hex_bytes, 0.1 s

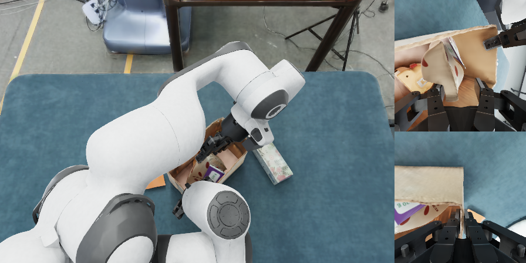R -29 738 130, -23 94 26, -70 3 -71, 5. L 21 739 239, -61 69 -40, -57 -73 -38, 45. Camera 888, -1 92 39, 100 1 0

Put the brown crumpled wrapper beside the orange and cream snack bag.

800800800800800800FFF80480180280080080079D
